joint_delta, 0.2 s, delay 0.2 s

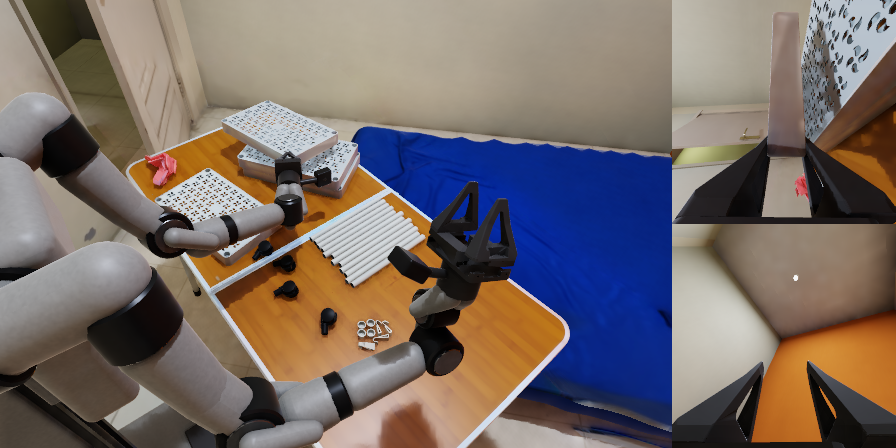R joints -12 19 11 -85 2 -68 0, 511 -296 493, 33 22 92, -22 -93 30, 53. L joints -8 -21 14 -65 -91 53 18, 563 323 131, 50 86 -10, -5 -9 -99, 35. Camera 134 -507 860, 40 56 -73, 82 -58 0

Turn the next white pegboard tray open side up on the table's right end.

R513471534510514479478501 L500500500500500500500465
